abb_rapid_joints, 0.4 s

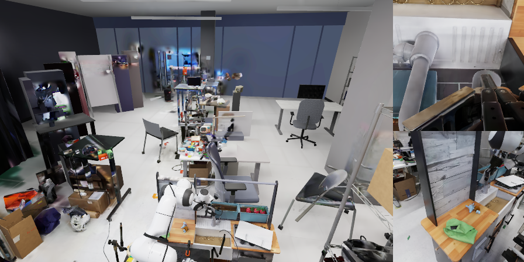R joints -10 48 -5 -101 33 163 -48, 678 -187 324, 29 3 -96, -9 100 1, 0. Camera -661 -335 1710, 91 15 -40, 16 -99 0
MoveAbsJ [-9.9,48.2,-5.1,-101.4,32.7,163.3,-48.0], vmax, fine, tool0;
g_MoveTo 0.0;

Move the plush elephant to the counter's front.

MoveAbsJ [-8.6,48.2,-6.5,-101.3,30.7,161.9,-45.7], vmax, fine, tool0;
